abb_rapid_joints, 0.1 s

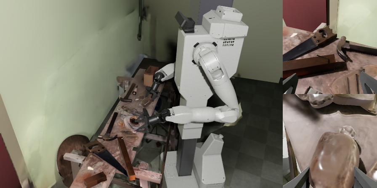R joints 35 -38 11 127 -1 -44 20, 309 -192 52, 46 34 -82, 69 -71 9, 58. L joints -30 4 3 -125 5 26 1, 452 247 158, 93 -2 -36, -2 -100 0, 89. Camera 575 1577 1328, -9 -82 -56, -99 11 0
T_ROB_R: MoveAbsJ [35.1,-38.1,10.5,127.0,-1.0,-43.9,19.8], vmax, fine, tool0;
T_ROB_R: g_MoveTo 58.4;
T_ROB_L: MoveAbsJ [-30.3,4.5,3.1,-124.7,5.1,25.7,0.8], vmax, fine, tool0;
T_ROB_L: g_MoveTo 89.3;

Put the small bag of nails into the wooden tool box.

T_ROB_R: MoveAbsJ [22.1,-57.0,16.1,128.4,-0.6,-51.7,38.1], vmax, fine, tool0;
T_ROB_R: g_MoveTo 17.6;
